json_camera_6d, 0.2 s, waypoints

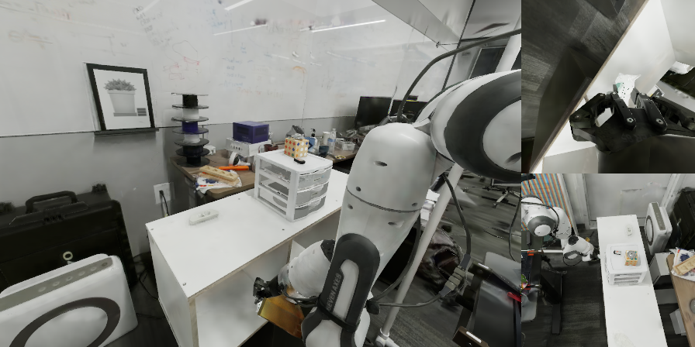R 6 388 630, -44 67 60, -85 -53 -3, 32. Camera 687, 6 -92 -38
{"arm": {"position": [0.006, 0.388, 0.630], "rotation": [-0.298, 0.526, -0.797, -0.848, -0.530, -0.033], "gripper": 0.032}}

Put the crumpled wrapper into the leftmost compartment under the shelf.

{"arm": {"position": [-0.050, 0.390, 0.692], "rotation": [-0.362, 0.666, -0.652, -0.796, -0.585, -0.156], "gripper": 0.000}}
